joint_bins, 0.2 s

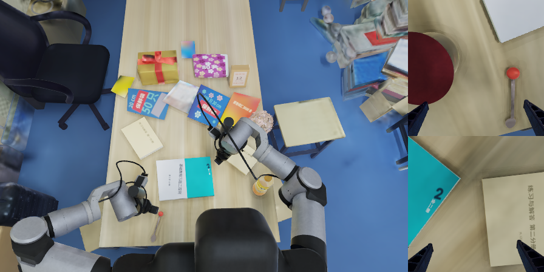R joints -70 -31 48 -74 -61 87 -84, 469 -75 150, 16 14 -98, 70 -72 0, 89. L joints -53 91 -74 -131 64 58 43, 261 290 118, 13 -4 -99, -30 -95 0, 102. Camera 63 29 1275, 40 -1 -92, -4 -100 -1

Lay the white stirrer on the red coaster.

128 128 128 128 128 128 128 217 129 118 126 115 114 141 105 255
